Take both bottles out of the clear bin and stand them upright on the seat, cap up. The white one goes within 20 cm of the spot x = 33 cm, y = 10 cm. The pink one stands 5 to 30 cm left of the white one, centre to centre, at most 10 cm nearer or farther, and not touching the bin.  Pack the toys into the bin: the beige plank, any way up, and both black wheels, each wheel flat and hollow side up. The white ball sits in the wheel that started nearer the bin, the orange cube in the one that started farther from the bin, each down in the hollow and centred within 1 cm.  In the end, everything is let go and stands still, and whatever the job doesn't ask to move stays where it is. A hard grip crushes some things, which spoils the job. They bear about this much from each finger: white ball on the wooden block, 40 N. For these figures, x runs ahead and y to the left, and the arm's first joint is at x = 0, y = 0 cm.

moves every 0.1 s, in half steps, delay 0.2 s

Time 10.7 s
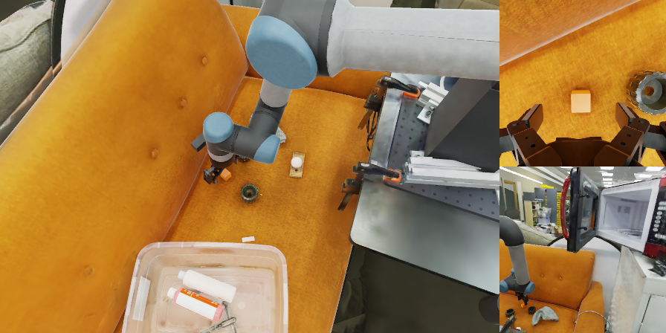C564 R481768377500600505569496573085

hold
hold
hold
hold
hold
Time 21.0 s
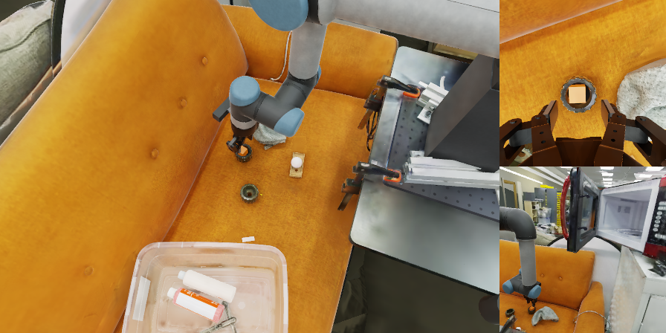C564 R496757397498600505562497578051

R493492505
R495494505
R496496503
hold
hold
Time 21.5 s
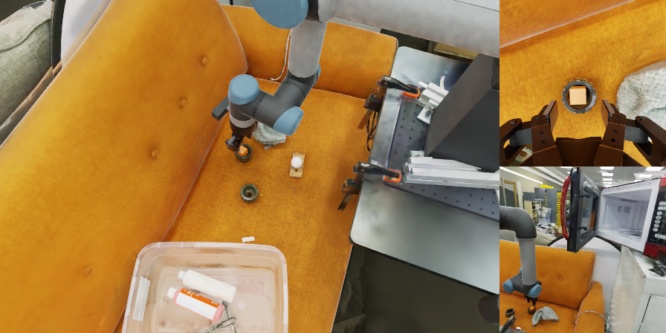C564 R495756398497600505562498578051

hold
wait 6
R542498484499488490500
R617488456496468474500
R656480442493456467500
R637478451494462471500
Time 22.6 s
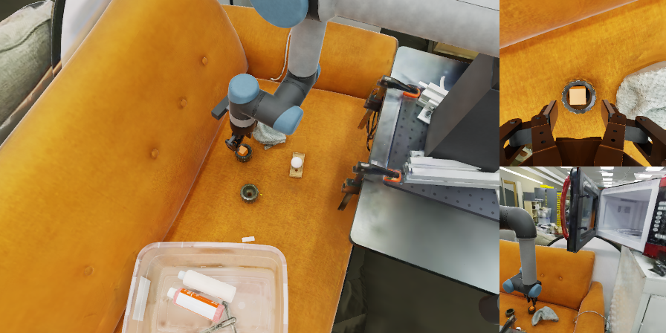C564 R498756397499600505560497580051

R596482465495472480500
R554486480498484488500
R525490492499492494500
R508494499
R500496500
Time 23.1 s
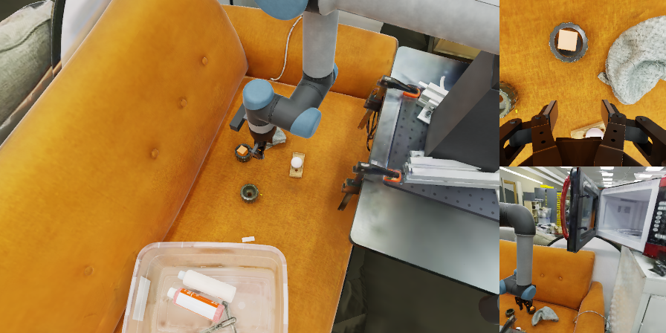C564 R515754390511599503546492589051

R498496500
R496498501
hold
hold
hold
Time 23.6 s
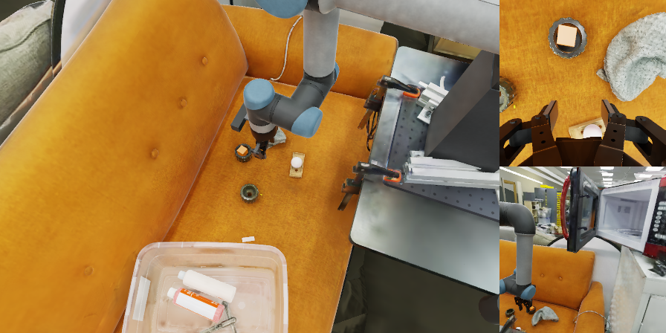C564 R515753390512599503545492589051

R514504498500496498500
R551512491496484488500
R599522482491470477500
R644528472485456468500
R665530465483450462500
R651526467483456466500
R612518475487468476500
R574512482492480485500
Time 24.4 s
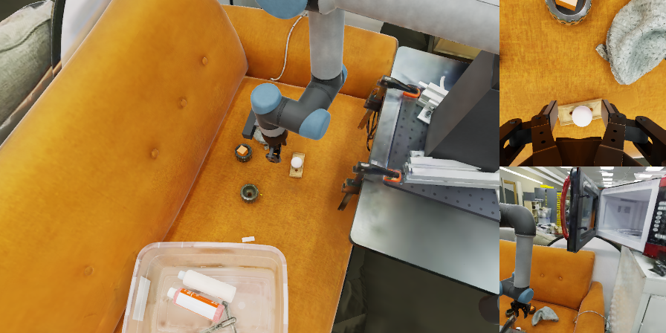C564 R532756387525597501524492597051

R545508488495490491500
R527506492497496494500
R519506493
R515506494
R512506496
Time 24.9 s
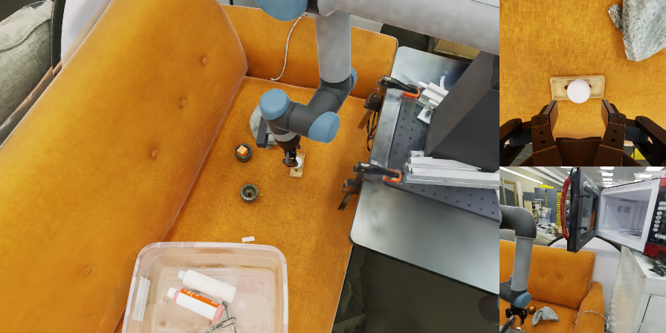C564 R538757386530595501518494598051

R508504497
R504502499
hold
hold
hold
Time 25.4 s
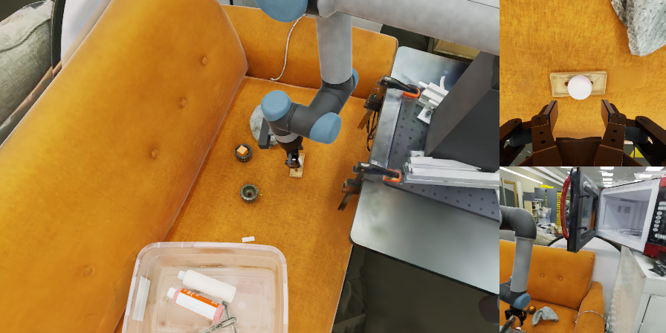C564 R540758385531595500518494598051

hold
R498506500
R498514502
R500522502
R500528502
R501532504
R499532504
R499534504
R499534504
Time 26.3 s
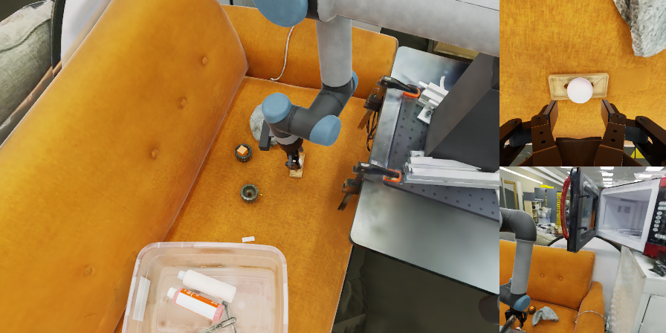C564 R540761385531595500518494598051

R497534505
R497534505
R496530503
R496526503
R498518502
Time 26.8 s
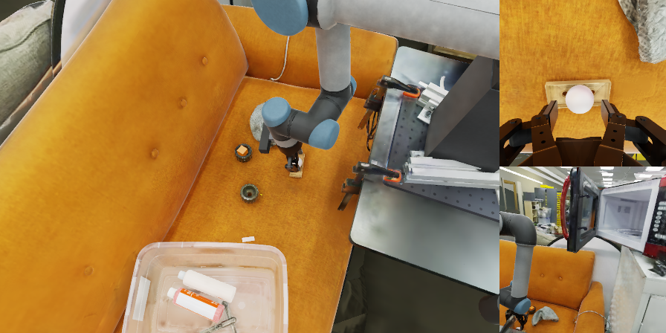C564 R540767386531595500518494598051

R498512502
R498508502500500500463
R498506502500500500463
R496504503500498500463
R496502503
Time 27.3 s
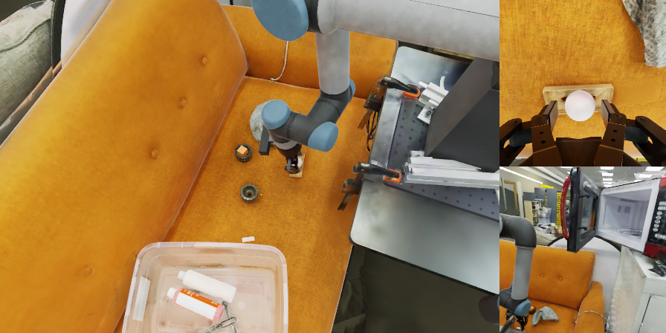C564 R540768386531595500518494598051

R498500502500500502474
R498500500500500502481
R500500500500500502481
R500500500500500500481
R500490498
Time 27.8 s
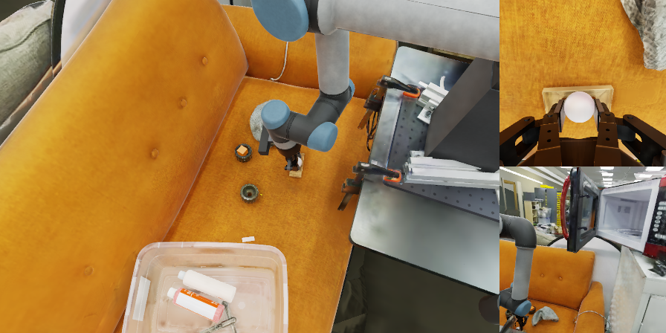C564 R540769386530595500518494598033

R502480498
R502470498
R500462500
R498458500
R496456501
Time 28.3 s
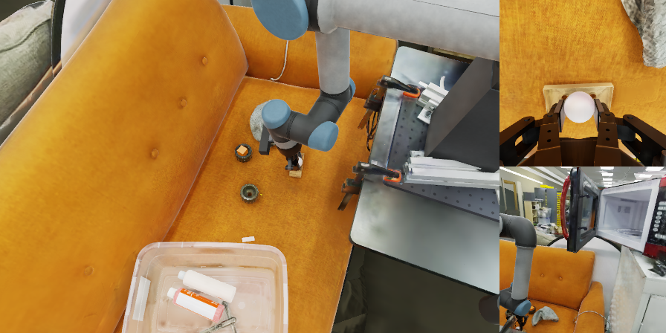C564 R541767386531595500517494598033

R494456503
R494456503
R494464503
R494474503
R496482503
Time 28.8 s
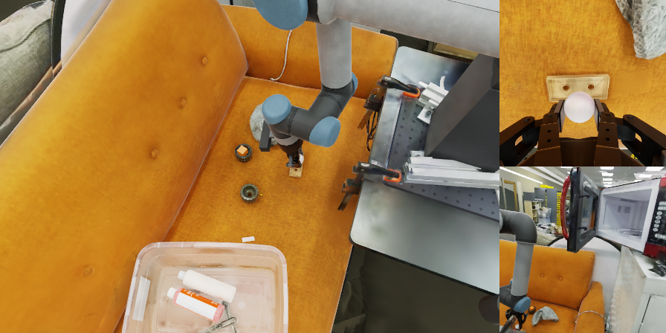C564 R541761386531595500517494598033

R496488503
R496490503
R494492503
R494494503
R496496501
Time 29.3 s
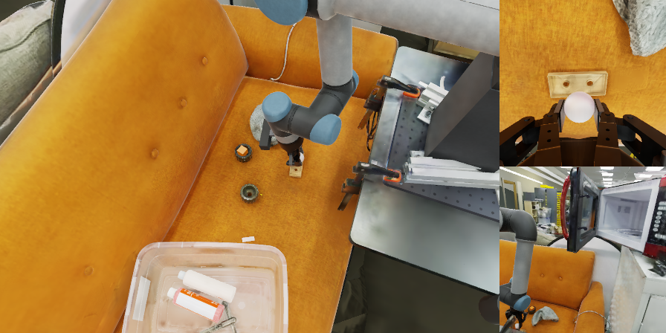C564 R540760386531595500517494598033

hold
hold
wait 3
R450506477500492512490
R339510415497472535490
R237506336492450558490
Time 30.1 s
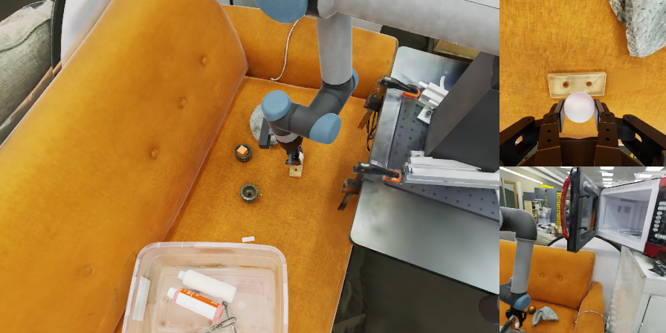C564 R540759386530595500517494598033

R261504345493454553490
R317500372494464541490
R347494372493468535490
R403496410495478523490
R435498436496486515490
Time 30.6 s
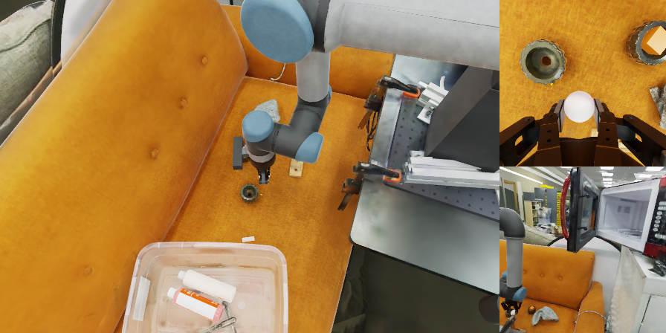C564 R508759366506600501498499600033

R465500462497492508490
R483502480499496504490
R495504491
R497504494
R502504498
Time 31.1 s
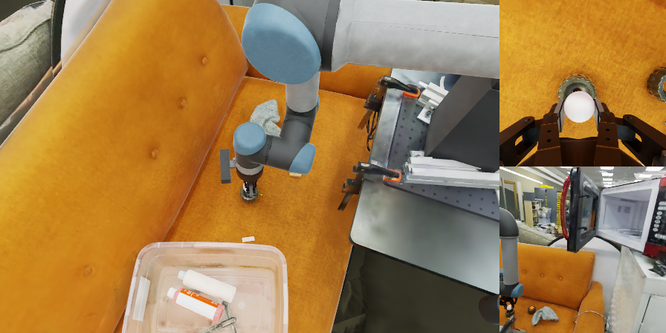C564 R501759360501600500493500600033

R502504500
R504502499
hold
hold
hold
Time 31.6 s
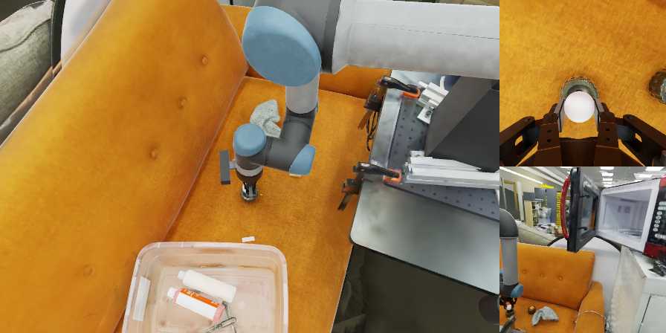C564 R501760360500600500492500600033

hold
R502508502
R502516502
R502524502
R500530502
R500528502
R498526502
R498518502
R498512502
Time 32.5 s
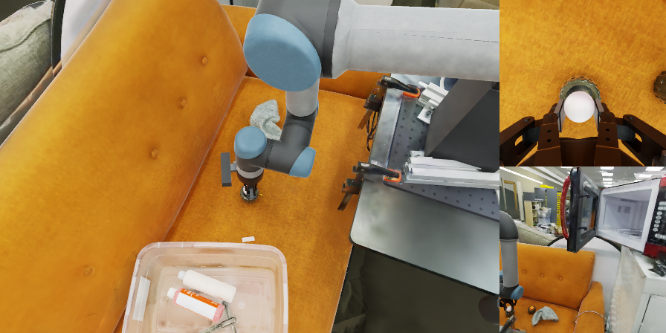C564 R502763360500600500492500600033

R498508502
R498504502
R498502502500500500515
R500500502500500500515
R500500502500500500515
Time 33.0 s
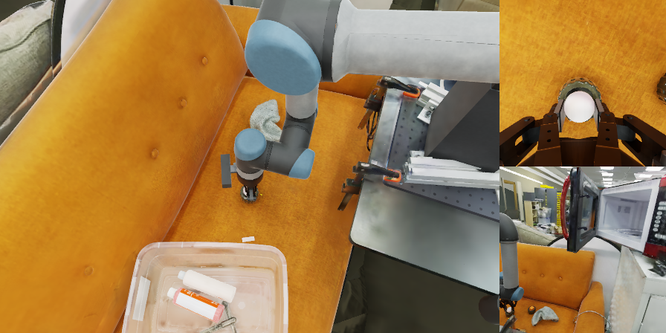C564 R501765360501600500493500600033

R500498500500500500515
R500498500500500500512
hold
R500490500
R500480500
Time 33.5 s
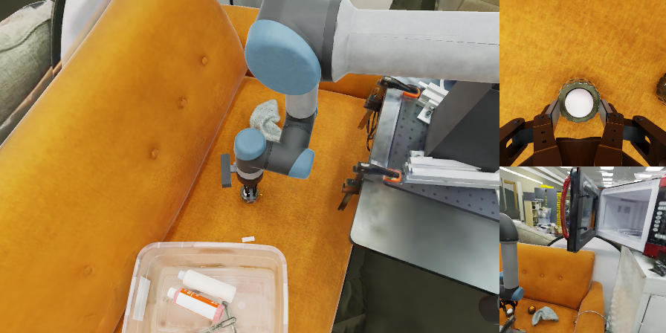C564 R501765360501600500493500600047

R500472500
R496464501
R494458501
R494456501
R494456501
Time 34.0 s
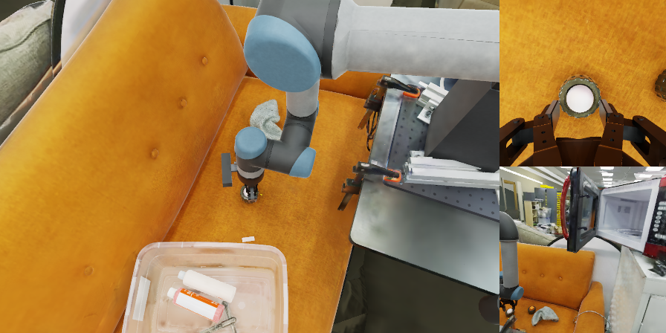C564 R502761360501600500493500600047

R494454501
R494464501
R492474501
R492482501
R492488501
